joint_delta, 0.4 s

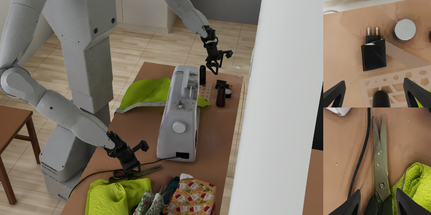R joints -16 -46 48 72 -15 -21 35, 520 -298 45, 24 39 -89, 84 -55 -1, 44. L joints 2 57 -30 -86 85 39 -29, 493 485 117, 33 7 -94, 19 -98 -1, 75. Torso joints -65. Base. Camera 1281 -1222 1347, -44 64 -63, 83 56 0

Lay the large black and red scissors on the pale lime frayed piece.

R493516506464508516498499 L500500500500500500500501 B500500500
